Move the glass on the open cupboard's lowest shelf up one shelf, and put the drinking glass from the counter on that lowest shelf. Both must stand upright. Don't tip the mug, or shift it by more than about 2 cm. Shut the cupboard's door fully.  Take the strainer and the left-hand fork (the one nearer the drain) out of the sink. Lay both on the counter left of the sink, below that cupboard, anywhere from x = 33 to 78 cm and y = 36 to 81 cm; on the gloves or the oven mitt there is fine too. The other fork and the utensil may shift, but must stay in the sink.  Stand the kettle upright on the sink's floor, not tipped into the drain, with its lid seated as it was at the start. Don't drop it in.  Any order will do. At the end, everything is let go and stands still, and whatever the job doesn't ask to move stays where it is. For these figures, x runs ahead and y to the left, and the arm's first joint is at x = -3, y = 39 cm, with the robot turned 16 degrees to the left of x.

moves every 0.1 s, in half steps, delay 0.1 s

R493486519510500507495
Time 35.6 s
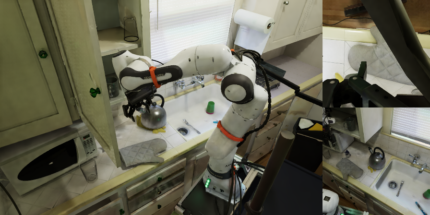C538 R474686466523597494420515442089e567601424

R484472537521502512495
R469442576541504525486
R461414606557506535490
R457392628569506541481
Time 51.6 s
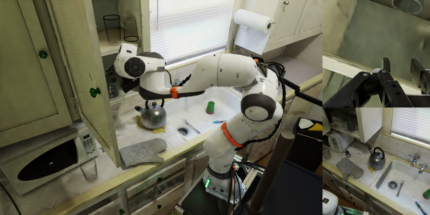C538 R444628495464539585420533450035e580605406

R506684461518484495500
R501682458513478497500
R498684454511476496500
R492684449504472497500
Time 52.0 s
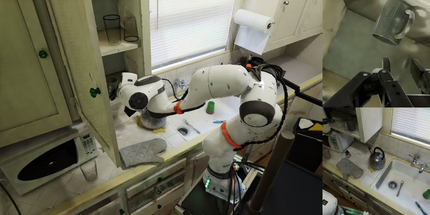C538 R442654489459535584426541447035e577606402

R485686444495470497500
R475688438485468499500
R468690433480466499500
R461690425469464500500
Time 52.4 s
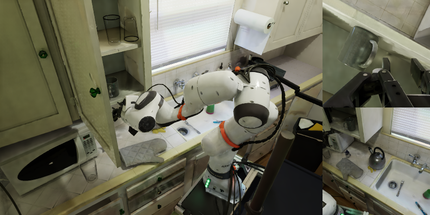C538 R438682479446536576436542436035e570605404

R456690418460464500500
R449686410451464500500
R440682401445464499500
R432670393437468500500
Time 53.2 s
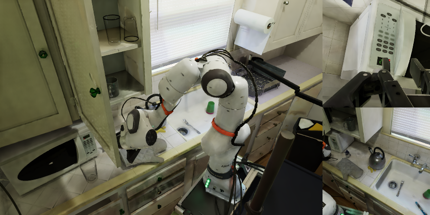C538 R422722456428557540458509410035e547605437

R469574431461486498500
R485546448474490498500
R497526461482492500500
R506514470487492500500
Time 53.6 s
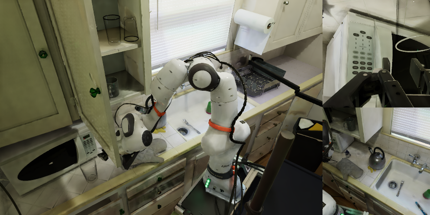C538 R416732449426562527462495408035e538611451

R511506474491494500500
R514506476492494498500
R516506477492494498500
R515506483494496499500
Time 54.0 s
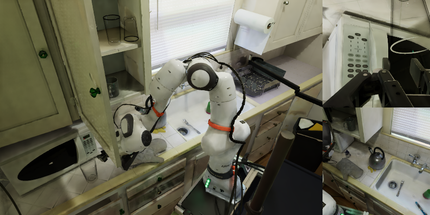C538 R415733447426562525463493407035e537612453

R513504491
R512502499
R511502501
R507500504
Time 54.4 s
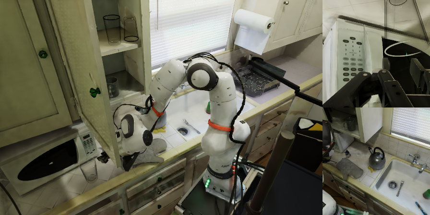C538 R416734445425563522465491407035e537612453

R506498505
R504496506
R502494505
R503494504
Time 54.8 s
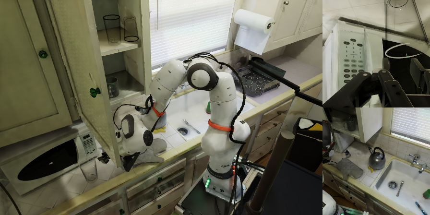C538 R417734445426563522465491407035e537612453

R502496501
hold
hold
hold
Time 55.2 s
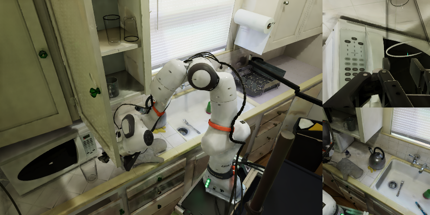C538 R417733445426563522465491407035e538611452

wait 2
R476508508
R454516517
R421530530500498500500
R392546538
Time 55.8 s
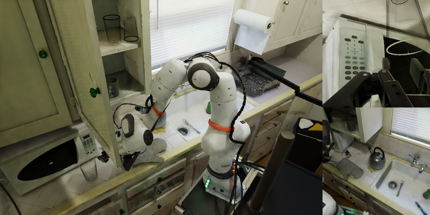C538 R416733446425562523464491407035e537612453

R388562536
R396576531500494496500
R419584520498496495500
R436586513500496496500
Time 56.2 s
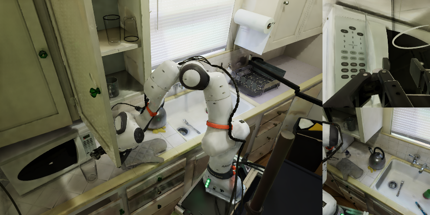C538 R404735452424562522465490407035e531619461

R453582506502496496500
R463578502504496497500
R472562502504496496500
R477548502506496496500
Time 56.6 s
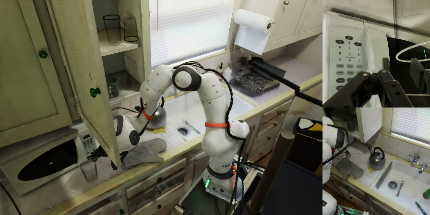C538 R399743453425562520465488407035e525626467

R481536502506498496500
R483530503505498498500
R486528502506498496500
R487530503506498496500
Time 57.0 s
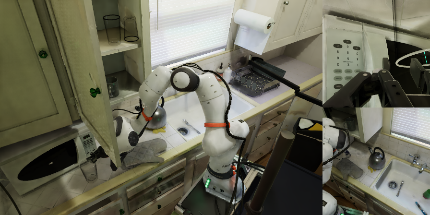C538 R398744453425563520466488407035e524629469

R490528502505498498466
R493522501503498499466
R496514500501500498469
R497504501500500500479
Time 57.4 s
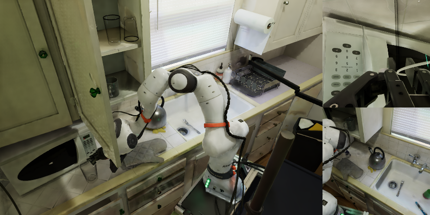C538 R397748453425563521466491406017e522631469

R499496502500500500488
R504494502500500500491
R504494500500500500491
R504494500500500500491
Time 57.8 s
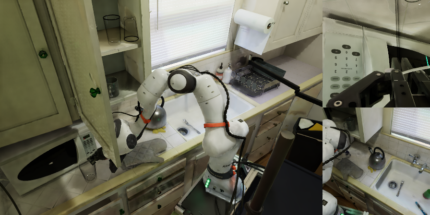C538 R396748453425563521466491406009e522631470

R504494500
R504494500
R504494500
R504494500
R504494500
R504496500
R510478503497500501491
R517462506495500502491
R524456514495506502491
R532450520495512502491
R557446539495532502491
R580442555495550502491
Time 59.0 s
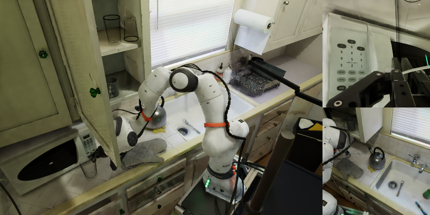C538 R398745456426563523463490407009e525628468

R598436568496564503491
R607428577501570503491
R600428569503564504491
R588428561504556504491
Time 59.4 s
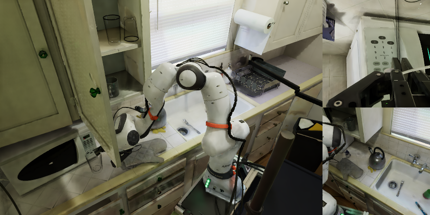C538 R408740465435565539441489420009e530620462

R584418560504548506491
R585408562502542505491
R593380573502544505491
R600356578503544504491
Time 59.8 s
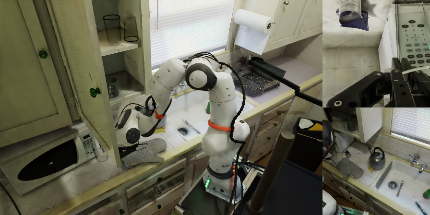C538 R418730474445564553424489436009e538611451

R595330569504544502491
R588314561505542503491
R570302543507534504491
R554298531507524504491
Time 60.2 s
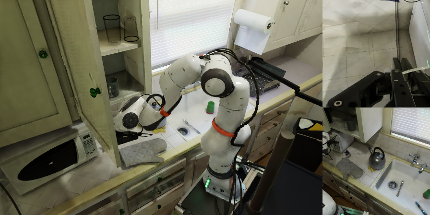C538 R429709485460565564411489455009e551604433

R533298519505514503491
R517300506503508504491
R501310498504504502491
R491318496502504501491
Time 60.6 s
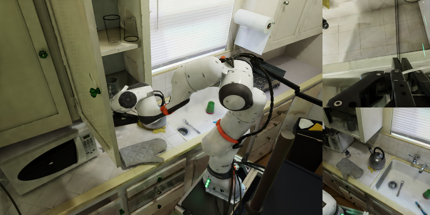C538 R433676488464563569408488463009e564603415

R486346493501504498491
R485370495
R486408497497504496491
R487436500496502496491
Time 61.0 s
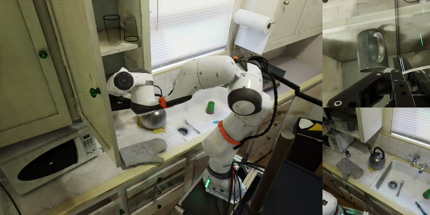C538 R432656487464561571407488464009e569603411

R490466502496502496491
R491484500496500496491
R493496501494500495491
R493502501493500496491
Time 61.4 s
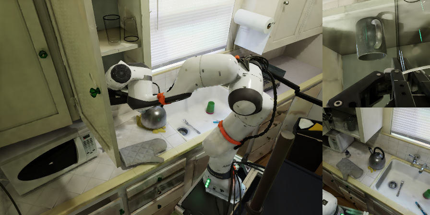C538 R432650487465560572407488465009e570603412

R493502501493500496491
R491500500495500497491
R491500500
R491500500
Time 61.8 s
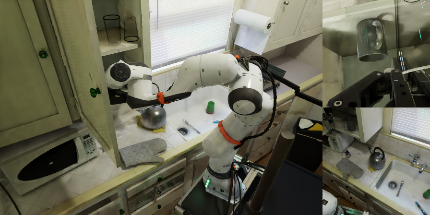C538 R432650487466562571407488465009e569603412

R493502501
hold
hold
hold
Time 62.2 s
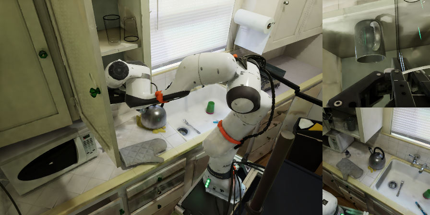C538 R430650487466563570407488465009e568603413

hold
R503498499
R504498500
R504498500
R504498500
R504498500
R504498500
R504498500
R504498500
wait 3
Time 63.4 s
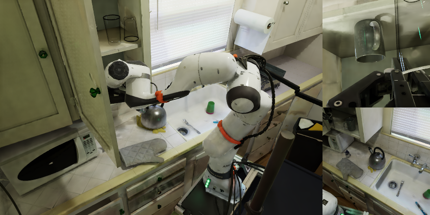C538 R430650487466563570407488465009e568603413

hold
R502504501
R502504501
hold
hold
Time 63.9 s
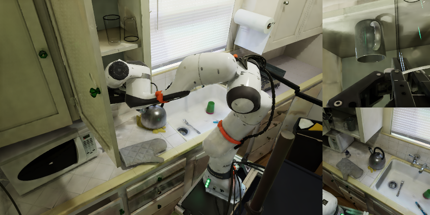C538 R431650487466563570407488465009e568603413

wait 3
R486502520
R474504539
R450506574
R427508602501498498491
